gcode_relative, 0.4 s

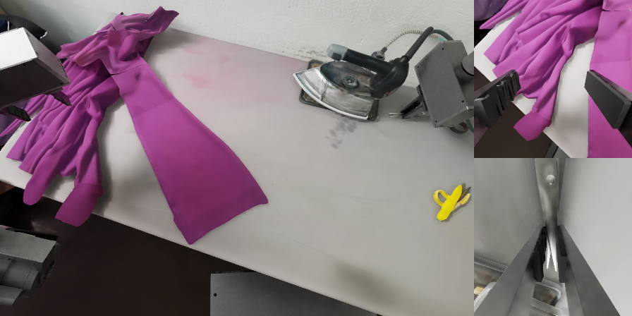R 586 -297 17, 9 0 -100, -100 -1 -9, 10. L 513 523 175, 31 14 -94, 43 -90 0, 68. Camera 239 182 551, 39 -3 -92, -3 -100 2

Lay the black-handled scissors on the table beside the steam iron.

T1 G91 G1 X-57.4 Y26.5 Z0.8 A0.0 B0.0 C0.0 S0.0
